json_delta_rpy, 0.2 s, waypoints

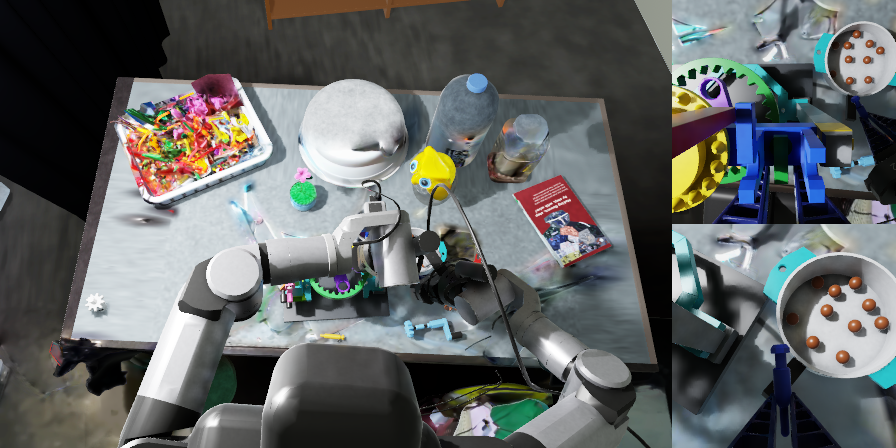R 449 -222 93, 42 38 -83, 61 -79 -5, 11. L 425 -94 264, 30 4 -95, 13 -99 0, 19. Camera 39 -12 1326, 40 0 -91, 5 -100 2

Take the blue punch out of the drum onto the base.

{"right": {"position": {"x": -36.1, "y": 14.4, "z": -2.7}, "rotation": {"roll": -0.1, "pitch": -0.7, "yaw": 5.5}, "grip": 0.00}, "left": {"position": {"x": -15.9, "y": -1.8, "z": 10.6}, "rotation": {"roll": 0.0, "pitch": 0.0, "yaw": -0.1}, "grip": 0.20}}
